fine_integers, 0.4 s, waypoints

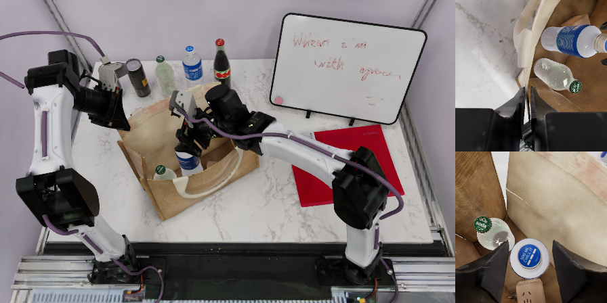R 298 155 218, 15 90 -41, 99 -17 0, 52. L 329 301 240, 31 -50 -81, -47 -82 33, 7. Camera -157 -1 970, 48 4 -87, 1 -100 -4
29837,15511,21761,-16584,-14044,-10770,5184,32887,30080,23990,25667,-5505,5934,686

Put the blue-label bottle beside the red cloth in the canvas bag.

29448,13825,22978,-16679,-14025,-10561,5200,32866,30153,24013,25655,-5551,5972,0
